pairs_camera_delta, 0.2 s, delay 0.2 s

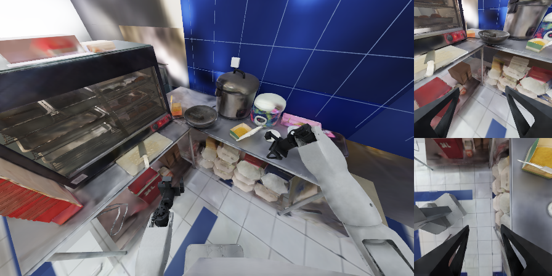R 360 87 661, -31 49 81, 57 -59 57, 59. L -193 242 686, 0 -46 89, 100 -1 0, 89. Base. Camera 791, 0 -69 -72

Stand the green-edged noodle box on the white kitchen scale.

R: position x=+4 y=-11 z=+1 rotation rx=-5.6 ry=-1.2 rz=+3.4 grip=+1 | L: position x=+0 y=+5 z=+0 rotation rx=-0.3 ry=+0.0 rz=+0.0 | base forward=+0 left=+0 turn_left=+0.0
